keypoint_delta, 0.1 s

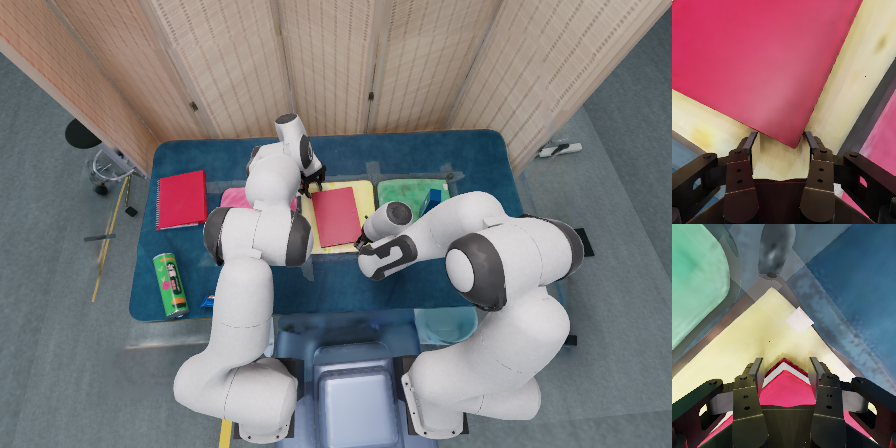R 88 1089 416, -22 96 15, -61 -1 -79, 40. L -88 1094 611, 20 95 -23, -81 3 -58, 40. Camera 1120, 0 92 40, 100 0 0

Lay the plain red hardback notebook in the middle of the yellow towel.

R486501515517499527479498477 L492503505475500480527499517
